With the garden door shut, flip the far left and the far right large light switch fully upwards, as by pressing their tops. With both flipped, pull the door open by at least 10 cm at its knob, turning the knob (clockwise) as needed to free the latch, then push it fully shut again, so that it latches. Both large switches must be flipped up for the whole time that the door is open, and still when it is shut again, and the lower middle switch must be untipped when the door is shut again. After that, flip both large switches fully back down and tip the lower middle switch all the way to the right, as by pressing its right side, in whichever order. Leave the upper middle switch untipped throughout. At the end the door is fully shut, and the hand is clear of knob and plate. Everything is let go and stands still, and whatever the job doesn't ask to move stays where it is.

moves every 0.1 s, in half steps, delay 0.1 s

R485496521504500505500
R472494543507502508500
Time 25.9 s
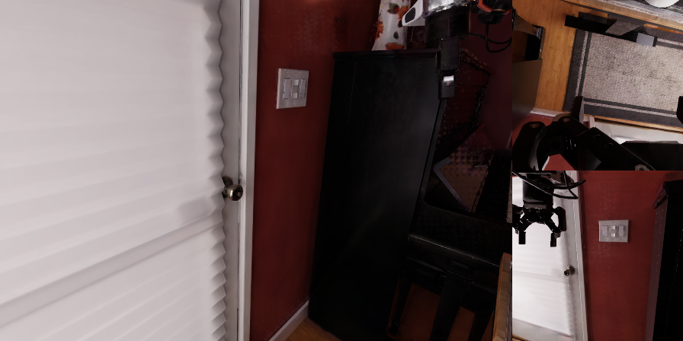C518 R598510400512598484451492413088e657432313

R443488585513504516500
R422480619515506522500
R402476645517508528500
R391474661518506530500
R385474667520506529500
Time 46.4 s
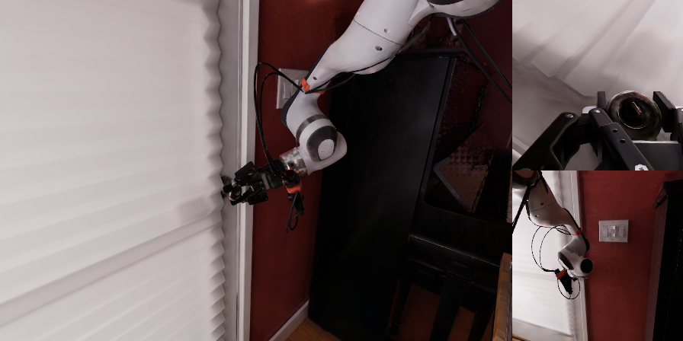C518 R482579429412544482466415459049e582457381

R498504522555502455490
R498502522557502454490
R498500522553502460490
R499498520547502467490
R499494515533502479539
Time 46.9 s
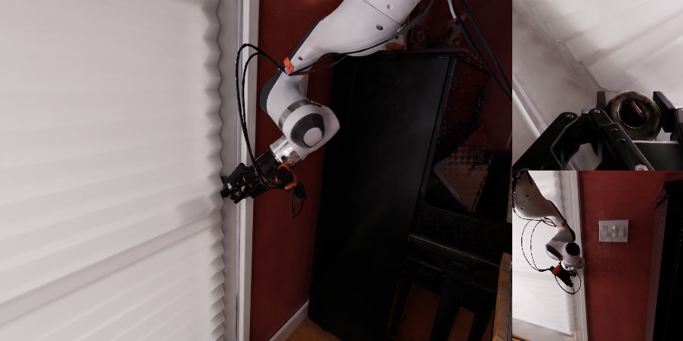C518 R483580430426567498448442438049e579453371

R499492513521502488539
R504488509512502493539
R504486499509500496531
R517472483510496494522
R533458470512494491512
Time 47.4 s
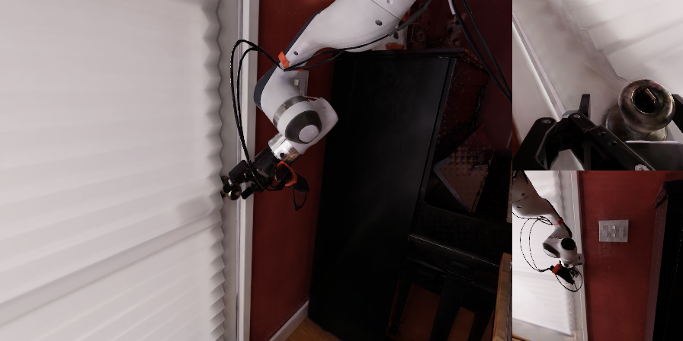C518 R486580434431572507443451434081e579451368

R567428474515492488500
R595398480519490484500
R615374498521488481500
R623358512520490479500
R620354528518490480500
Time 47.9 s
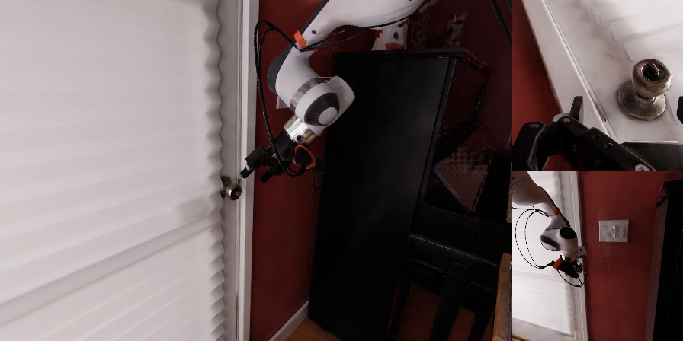C518 R500567439437577512441462429088e588442364

R614356539518492480500
R603362554518492480500
R593368562518492480500
R578374575518490480500
R569378583516490481500
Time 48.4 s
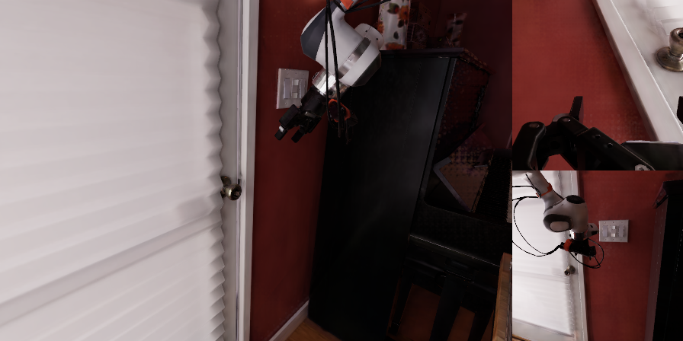C518 R523542454448583520439480423088e606431357

R550382594516490481500
R533384607517490483500
R503402606515490483500
R481422600514490486500
R457454577510492487500
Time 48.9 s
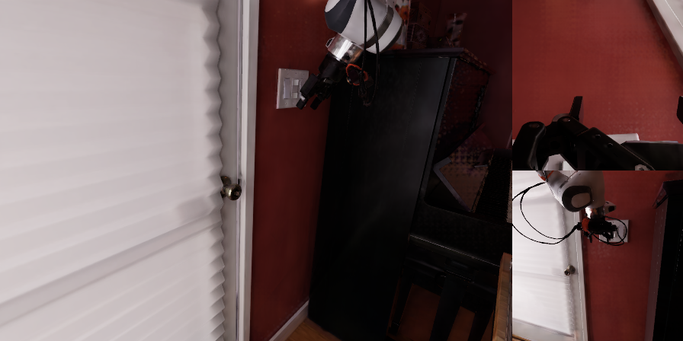C518 R538521474456586527440494420088e614429356

R443480559506492489500
R443498535505494492500
R450502520504494494500
R457500510502494495500
R460494503503494497500
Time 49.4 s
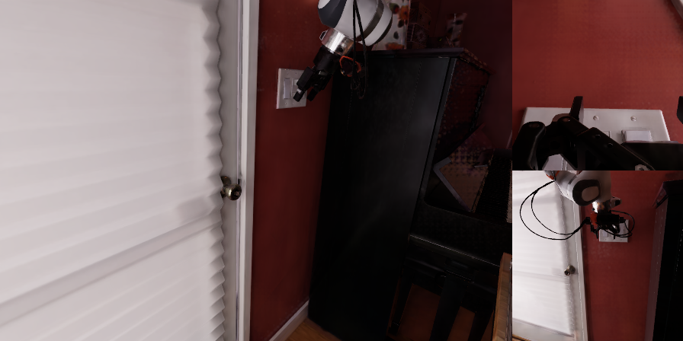C518 R536518482459587529441499419088e609431360

R463492499503494497500
R465492499503494497500
R466494496
R471498496
R482500498
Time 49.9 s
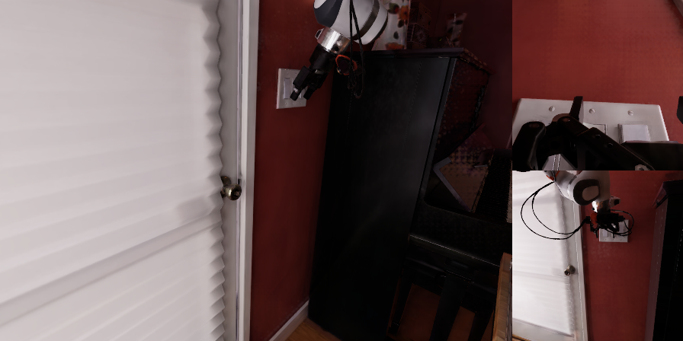C518 R533517483459587529443500418088e608431361

R494502500
hold
R504500500
R506498500
R506498500
R504498500
R504498500
R504498499
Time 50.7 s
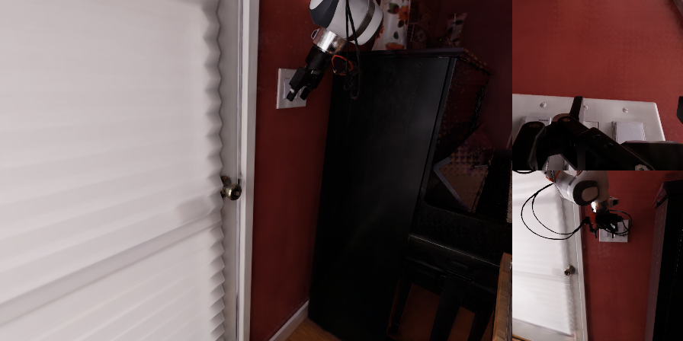C518 R531517483460587529443501418088e607432361

R504498499
hold
R501498497
R500498496
R500498496
R490500506
R479502517
R474500521
R471502524
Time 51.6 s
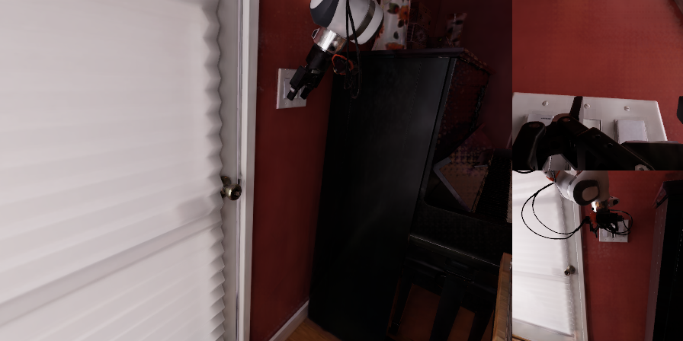C518 R530516483460587529443501418088e606432362

R472504526
R473504525
R473502525
R473500524
R475500523
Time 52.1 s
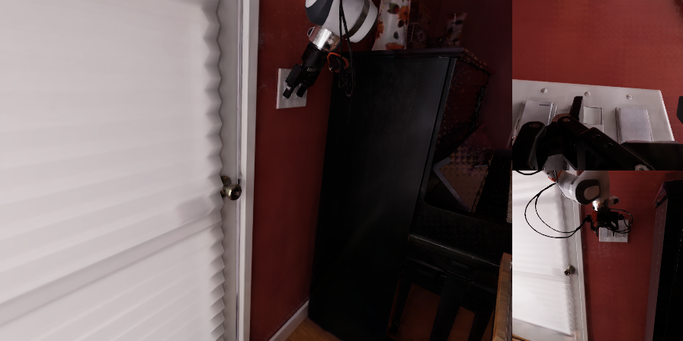C518 R528515486460587529444501417088e604433363

R473498525
R500510504
R527522485
R546522508
R562518532
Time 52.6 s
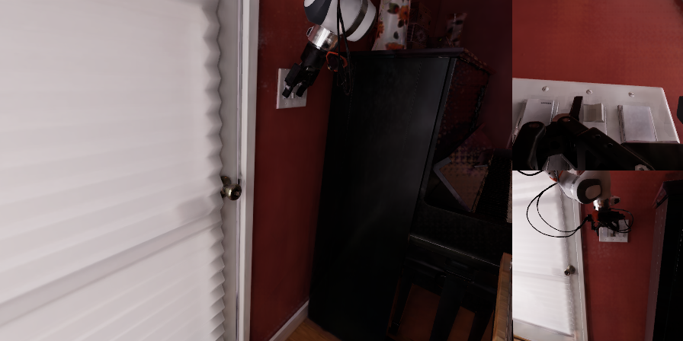C518 R529516486461588528443500418088e604434364

R543508543
R517502545
R489500532502496506500
R470500527500496504500
R464502525500496504500
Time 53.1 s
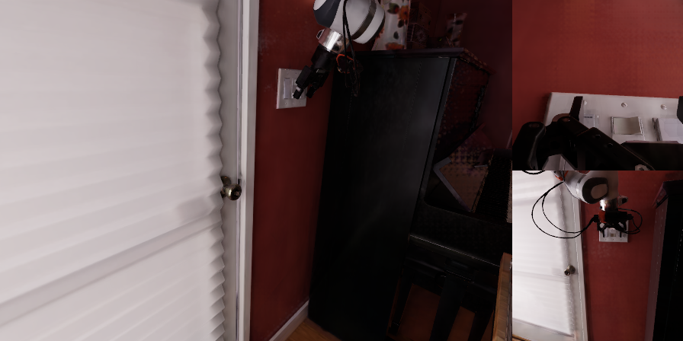C518 R537516492461587529441501419088e605434366

R464502525
R467502526
R469500525
R482510514500510504500
R493518503501524504500
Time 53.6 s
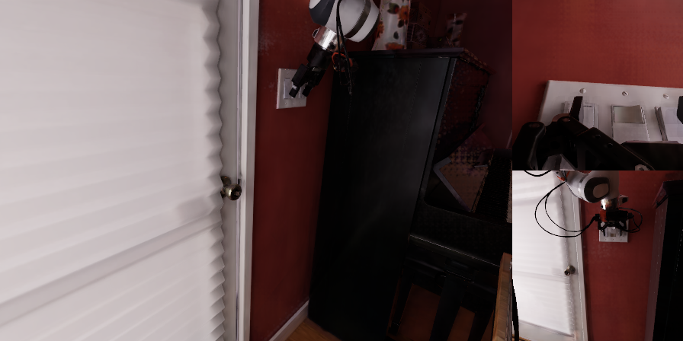C518 R534515494461588529442501419088e603436367

R494516500501536504500
R495514498503540501500
R489508500503530501500
R486500503504518500500
R484494508505510502500
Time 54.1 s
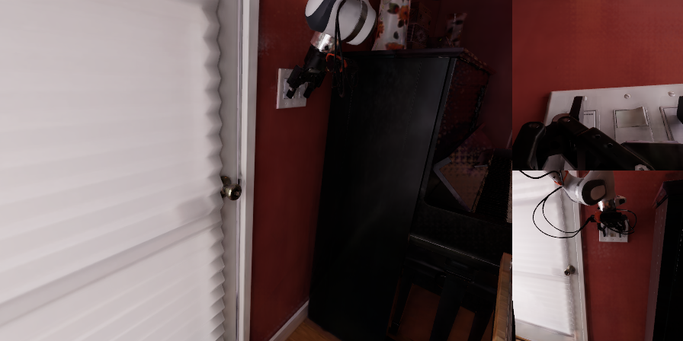C518 R534516494466588534429499430088e602436366

R478490515505506502500
R496494500505496502500
R512496487505486502500
R533466464505486502500
R556436440504488505500
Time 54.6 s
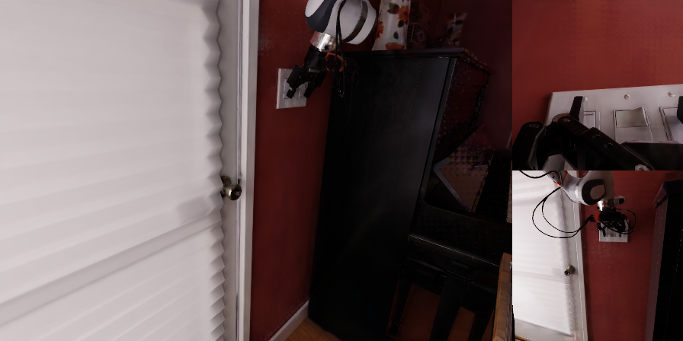C518 R534516493467588534429500430088e604435365

R566398423504490505500
R570370410501492504500
R559372408499494503500
R546386415
R528424433
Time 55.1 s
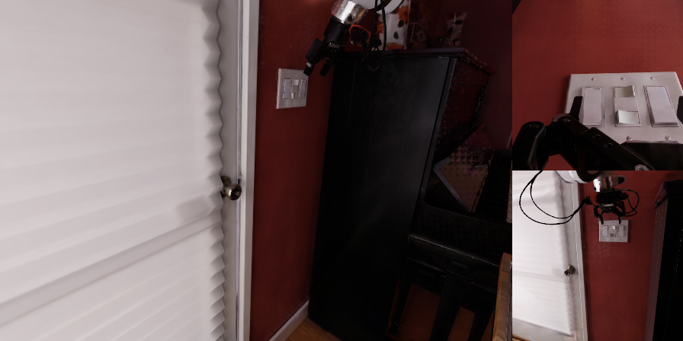C518 R546496485465587535431502427088e617428355

R515458451
R501490470
R493506481
R489512487
R487512490
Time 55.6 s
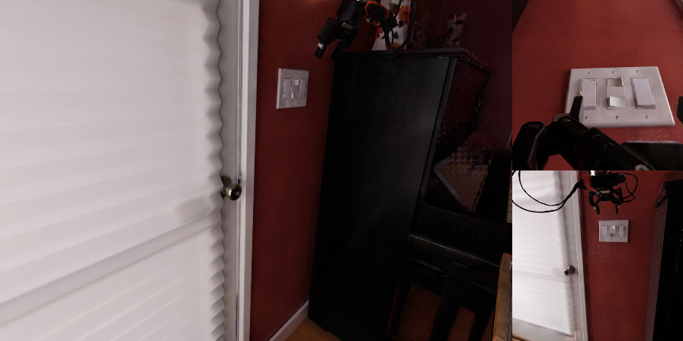C518 R550486478464587534432501427088e626425349

R488508492
R488506492
R489506494
R492504497
hold
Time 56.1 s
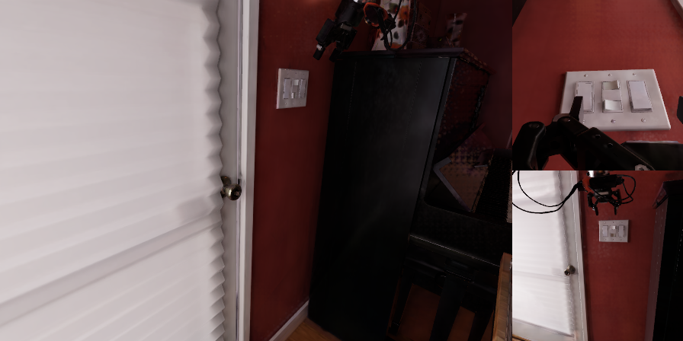C518 R548488477464587533432500427088e626425349

hold
R501498504
R501498504
R501498504
hold
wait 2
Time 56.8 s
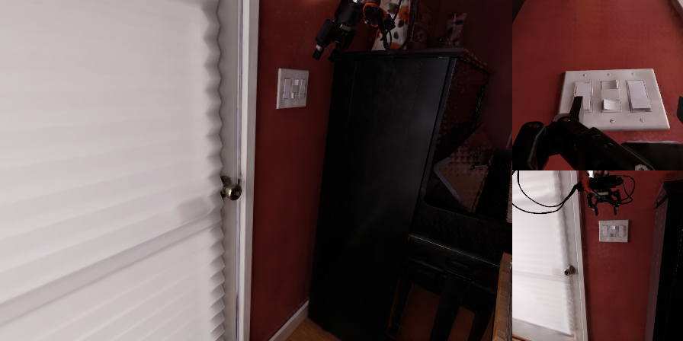C518 R548488477464587534432500427088e626425349

hold
hold
hold
hold
hold
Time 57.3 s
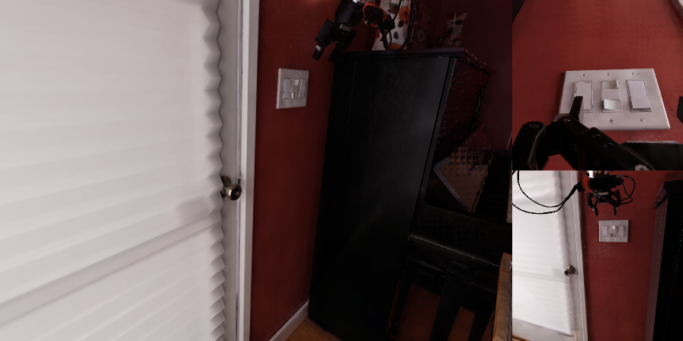C518 R548488477464587534432500427088e626425349

hold
hold
hold
hold
hold
